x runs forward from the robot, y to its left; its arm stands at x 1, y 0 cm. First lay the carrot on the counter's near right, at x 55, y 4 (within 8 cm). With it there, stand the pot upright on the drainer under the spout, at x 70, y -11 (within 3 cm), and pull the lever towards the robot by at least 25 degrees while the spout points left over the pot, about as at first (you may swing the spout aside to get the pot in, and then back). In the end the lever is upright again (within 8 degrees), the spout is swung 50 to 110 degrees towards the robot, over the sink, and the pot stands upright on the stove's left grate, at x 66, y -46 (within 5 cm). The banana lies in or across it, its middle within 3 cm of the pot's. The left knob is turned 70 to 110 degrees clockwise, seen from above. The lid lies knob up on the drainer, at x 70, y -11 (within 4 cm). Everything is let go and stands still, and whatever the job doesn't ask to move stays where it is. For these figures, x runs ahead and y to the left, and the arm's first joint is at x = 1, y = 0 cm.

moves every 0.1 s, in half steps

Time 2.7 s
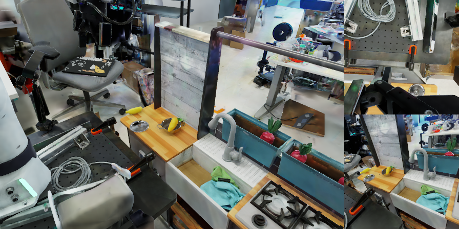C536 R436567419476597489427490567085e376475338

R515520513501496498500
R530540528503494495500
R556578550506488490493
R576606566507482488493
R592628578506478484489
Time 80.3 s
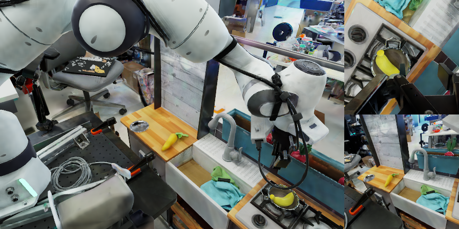C536 R581640383507599511529488595049e469524367

R392408611516592517505
R394412619516584515500
R395428627513562509500
R399442634510544506500
R404458635507526502500
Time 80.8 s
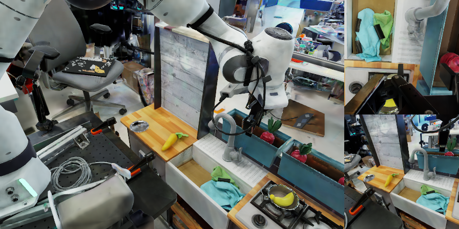C536 R566627407506599515566485574052e459509377

R408468634505516503500
R413474631502508501500
R419478629
R435502603
R449528577
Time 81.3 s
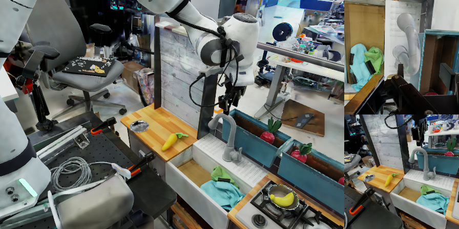C536 R553626433505599516569485571052e452505386

R468548537
R484562512
R496560501
R500554502
R501534506
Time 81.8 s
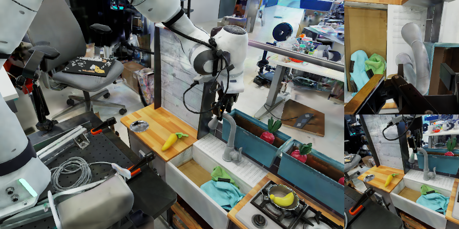C536 R549636435505599514569486571052e452508389

R502516510
R503502512506502500500
R503496514506502500500
R503496514
R502498510
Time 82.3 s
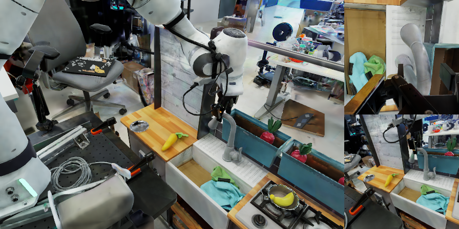C536 R549637435506599515571485569052e453509390

R501500506
hold
hold
hold
hold
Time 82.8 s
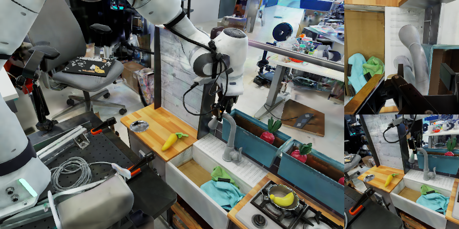C536 R550637436505599516570485569052e453509389

R493500487499472494500
R486500477498446490500
R480498462495422487500
R474498447492408485500
R474492438492402483500
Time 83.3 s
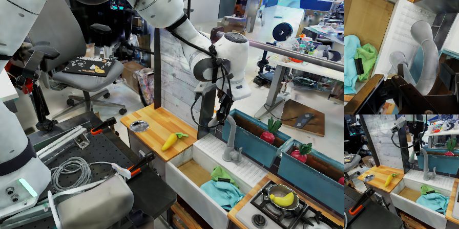C536 R550638432505598518538482591052e455509385

R474486436491398482500
R480482437491396482500
R484482436489396482500
R493484438489396480500
R500486442489396480500
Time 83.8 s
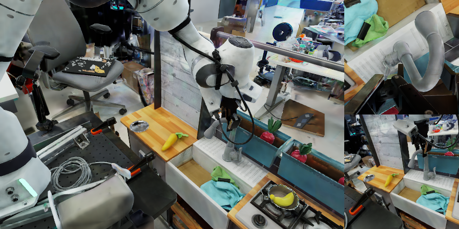C536 R550638423505598518474484595052e458507376

R508488449489396480500
R515490453489396480500
R514492464490412484500
R514494472491426488500
R506498484492452494500
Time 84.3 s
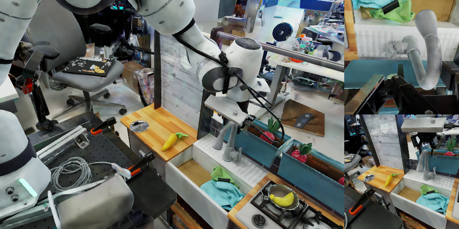C536 R554636416507598519426493567052e459507369

R500502492493472498500
R497504495494486501500
R493504496494492501500
R493504496495494503500
R493504496493494504500
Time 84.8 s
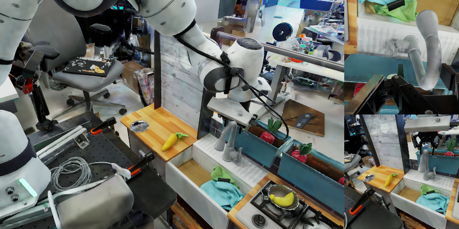C536 R555636416507598518421494561052e460507368

R495502495495496503500
R497502497
hold
hold
hold
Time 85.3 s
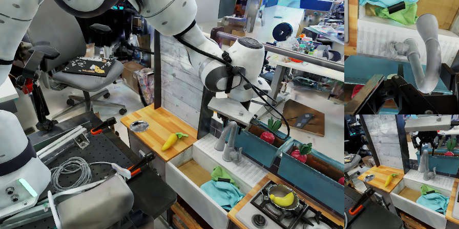C536 R554637415505598517420494559052e460507368

R500472500
R500446500
R469430518500506498500
R434420535497510497500
R384436558497514495500
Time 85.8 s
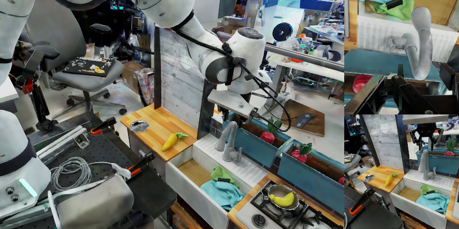C536 R553630419506598517421494561052e457504369

R345454572495516495500
R324480579494516491500
R317498574496516491500
R322516565498516490500
R331528556498514490500
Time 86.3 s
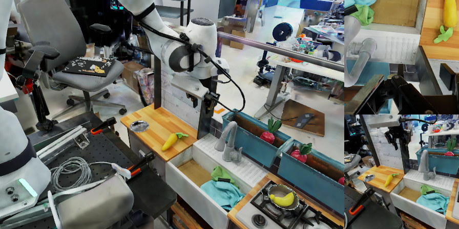C536 R524630438508599515425496566052e445494378

R339536550500514490495
R346540551500514490495
R349542554502514491493
R350542558502512491500
R352542561504512491500
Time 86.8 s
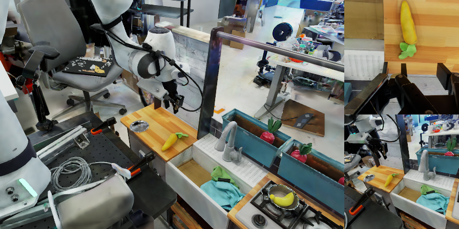C536 R495640453511598513429498570044e436493390

R357546564504512491500
R360552566504514491500
R363556569504514491500
R367556570506512492493
R369556572506514492493
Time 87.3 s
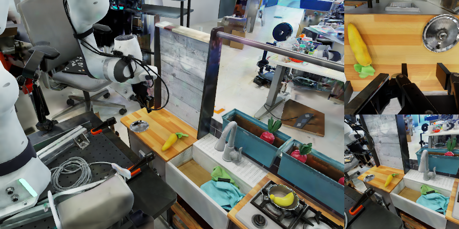C536 R465651468514598513432500573040e423497407

R394558561506514492493
R416558554506512492500
R460550539506510492500
R496542524506508492500
R521524509504508493500
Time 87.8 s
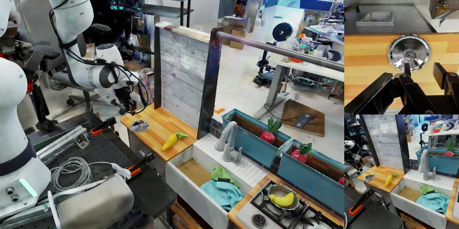C536 R448662477515598514434500575035e412505418

R530510503504508493500
R525498502505508495500
R517492502505506495500
R513490501505506495500
R512490497505506495500
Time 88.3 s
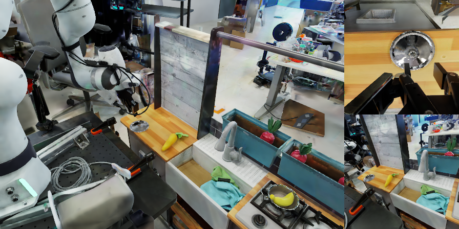C536 R451663478517598514435500576035e412507420

R509492496505504497500
R503496495
R500498492
R500498492
R499498494
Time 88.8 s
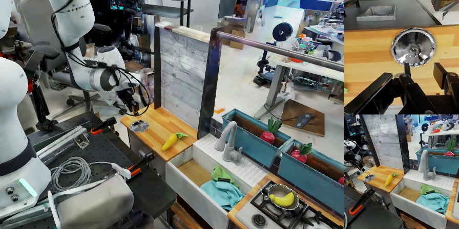C536 R452662477518597516437500577035e411507420

hold
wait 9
R503522505
R508548508
R511574512
R516590517
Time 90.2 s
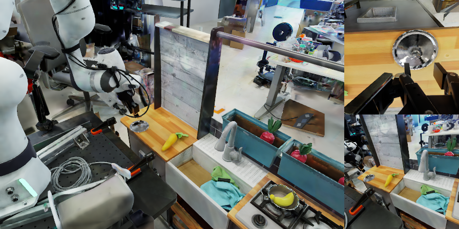C536 R452664477518597515436500577035e411508421

R518594522
R518582522
R518572522
R516562523
R514554521
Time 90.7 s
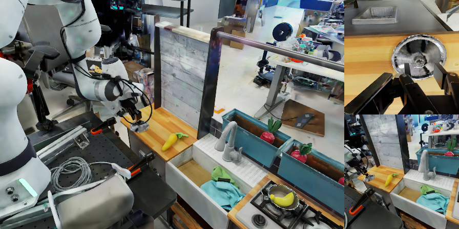C536 R454675478519597515436501577035e414518426

R513548519
R510546516
R510542514
R510542514
R510542514
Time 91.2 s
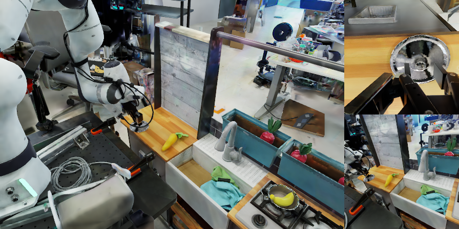C536 R455679479519597515436501577035e415522427

R509538512
R507532511
R507528511
R504524509
R504522509
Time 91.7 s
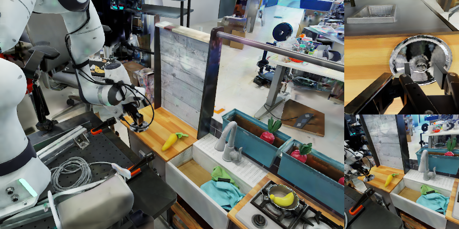C536 R455681480519597515436501577035e415524428

R504522509
R506520507
R505516505
R503510503
hold
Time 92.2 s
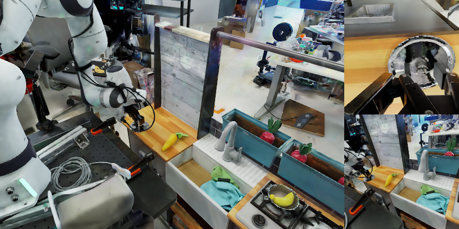C536 R456684481518597516437499578035e417527428

hold
R498498499
R497498497
R497498497
R497498497
R497498497
R497498497
R497498497
R497498497
R497498497
R497498497
R497498497
R497498497
R497498497
R497498497
R499498496
R499498496498500499464
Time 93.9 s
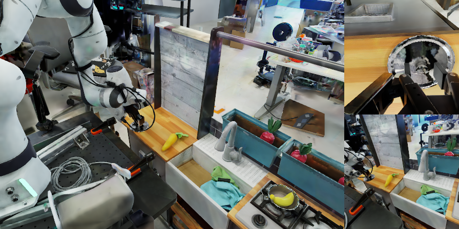C536 R456684481518597516436499577034e417527428

R499498496498500499464
R499498496498500499467
R501500496498500499476
R505500495498500499483
R507500494498500500484
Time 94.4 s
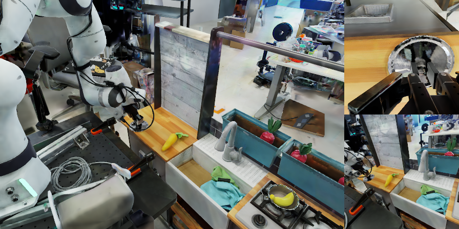C536 R455683481518597516436499577017e416526429

R507474496498500500484
R505448497
R523414486498504500490
R538384480500506498490
R576396448501512498490
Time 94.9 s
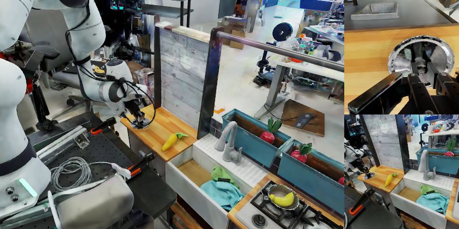C536 R459675479519597514438501579017e417520426

R606418420503516497490
R627448396504520499490
R641470387504522499490
R646476390506522499490
R644478400509520496490
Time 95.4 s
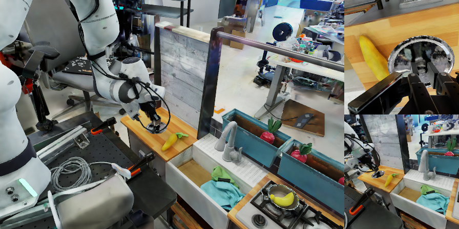C536 R483669458522597509451503587017e429512416

R638482410511512495490
R634486415511506495490
R627496421513494493490
R628504427514484490490
R631514445516476490490
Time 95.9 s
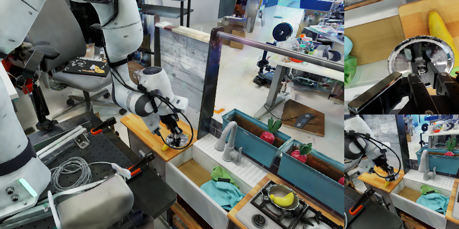C536 R505668437525596510452503588017e446513403

R634528459516474490490
R634536492514478490490
R633540521514482490490
R621538555512488491490
R610538572509492494490
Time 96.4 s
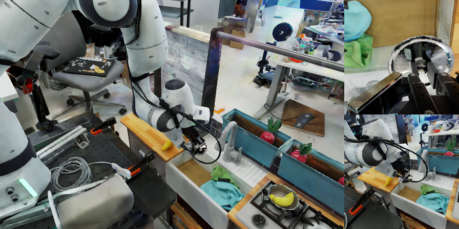C536 R525673431526595516444502583017e460521390

R602540578507494496490
R597540575507496496490
R580542556507498496490
R565542537507498496490
R549538523507498496490
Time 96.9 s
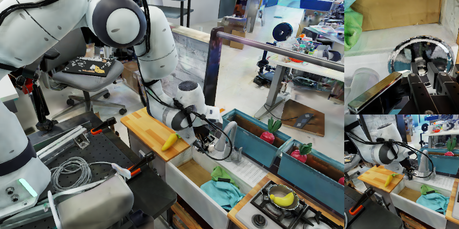C536 R535679440526595517442502582017e463531392

R538532519507498496490
R533520517507500496490
R529508516507500496490
R527502516507500496490
R526498514507500496490
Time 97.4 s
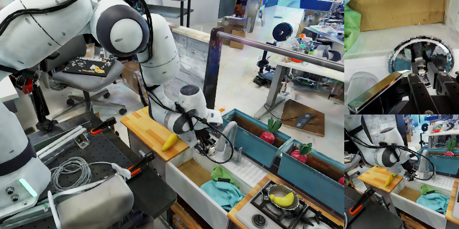C536 R537683440526595517442502582017e464536392

R524498515507500496490
R524498515505500497490
R521500511505498497490
R514502507
R507502504
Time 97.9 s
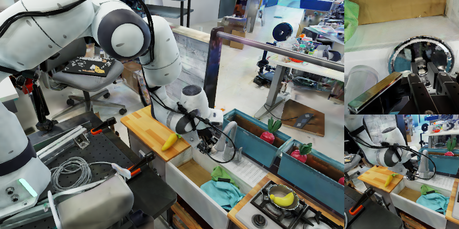C536 R540682441527594519442500582017e465537390

hold
hold
R497498503
R499498502
hold
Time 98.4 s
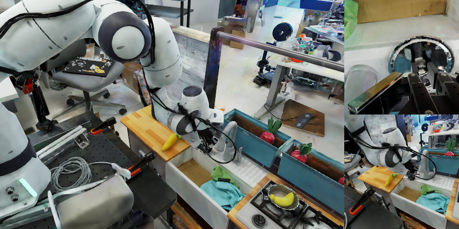C536 R540683442528594520442500581017e466538390

R498498499500500500518
R498498499500500500518
R498498499500500500518
R497500497500500500510
R487476491
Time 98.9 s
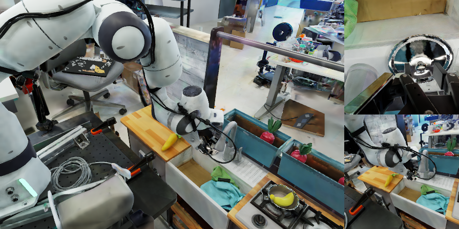C536 R540682442528594520442500581034e466538390

R476454485499502502500
R444432473496504507511
R414414460492508510511
R389404449491510513519
R371402443489514515511
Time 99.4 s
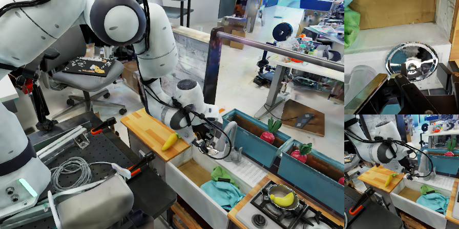C536 R532674439525595519441499581049e463527389

R381414445489516515515
R398426447489516513507
R430446458492514508505
R456464465493514506500
R475476473493512504500
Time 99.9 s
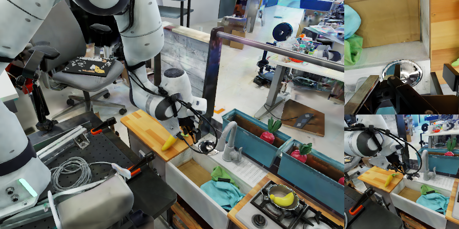C536 R518666435521597516444499583060e456513389

R486484479495510503500
R490486484495510503500
R492486485497510503500
R493486489497508503500
R492488494497506503500
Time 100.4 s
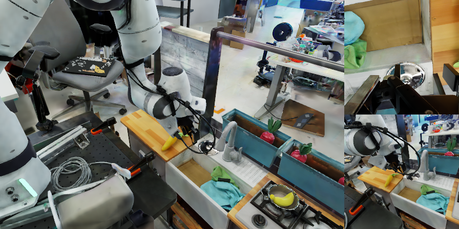C536 R517664433521597513447500585060e455511390

R495492495
R497498497
hold
R502504500
R502506500
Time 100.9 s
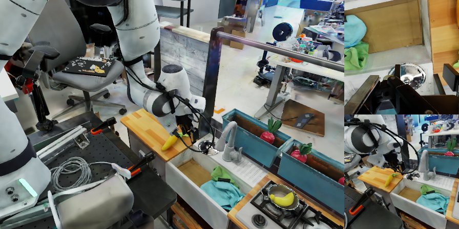C536 R516663432520597512448500586060e454510390

R502504501
R502504501
R502504501
R502504501
R502504501
R502504501
R502504501
R502504501
R502504501
R502504501
R503504503
R505502503
R505502503
R505500503
hold
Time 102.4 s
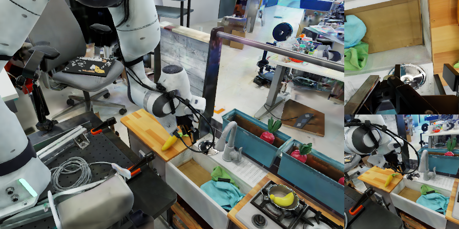C536 R517664432520597512448500586060e454510390

hold
hold
hold
hold
hold
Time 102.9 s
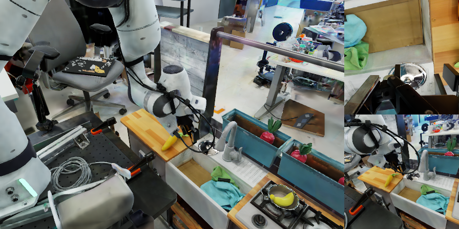C536 R517664432520597512448500586060e454510390

hold
hold
hold
hold
hold
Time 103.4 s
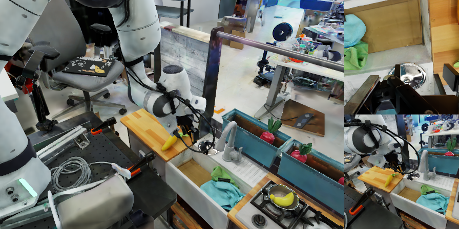C536 R517664432520597512448500586060e454510390

hold
hold
hold
hold
hold
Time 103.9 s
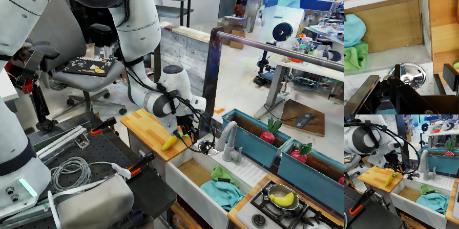C536 R517664432520597512448500585060e454510390

done
